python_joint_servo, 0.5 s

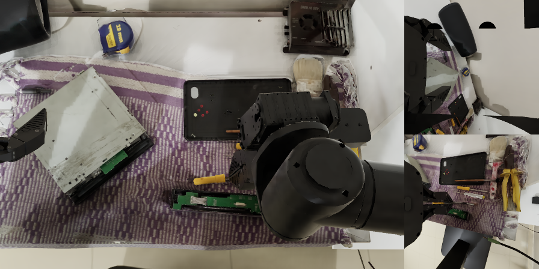R joints -58 -30 84 -123 -160 -76 -77, 323 -19 58, -6 20 -98, -96 -27 0, 2. L joints 29 16 37 -150 14 64 -37, 375 334 151, 78 -23 -58, -27 -96 2, 108. Camera 157 18 797, 29 4 -95, 15 -99 0
right.servo_j([-1.007, -0.521, 1.458, -2.143, -2.797, -1.332, -1.351])
right.gripper.move(0.002)
left.servo_j([0.500, 0.280, 0.649, -2.620, 0.251, 1.124, -0.653])
left.gripper.move(0.108)

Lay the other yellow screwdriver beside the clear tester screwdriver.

right.servo_j([-0.928, -0.671, 1.361, -2.194, -2.811, -1.345, -1.314])
right.gripper.move(0.000)
